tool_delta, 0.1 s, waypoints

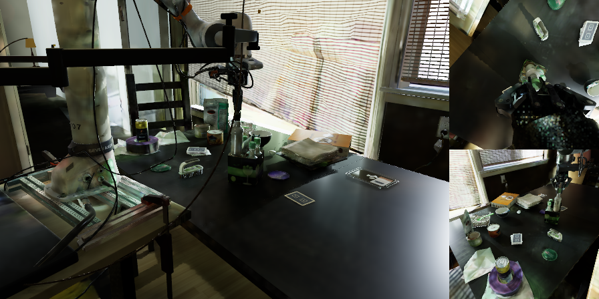R 48 287 1175, 0 100 0, 0 0 100, 25. Camera 545, 0 33 94, 100 -1 0

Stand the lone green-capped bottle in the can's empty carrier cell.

R490500560500500499475
